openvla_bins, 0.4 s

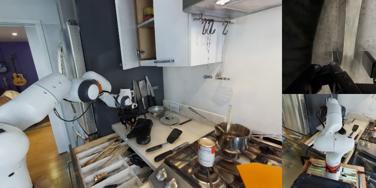R -100 282 1170, 7 95 31, -100 6 5, 40. Camera 566, -9 -97 -24

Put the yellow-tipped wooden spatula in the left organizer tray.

128 127 128 128 128 128 116
